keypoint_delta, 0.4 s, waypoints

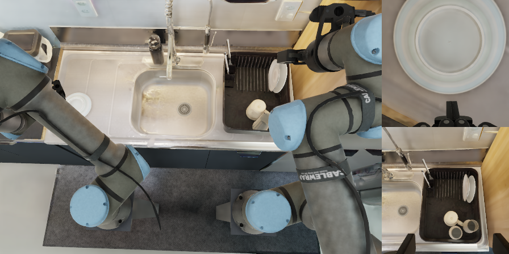R 284 606 385, 0 89 46, 100 1 -3, 88. L -642 1160 468, -3 100 -2, 49 0 -87, 0. Camera 1204, -1 95 31, 100 1 0

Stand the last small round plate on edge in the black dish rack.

R500500500 L498512500496499492491499500
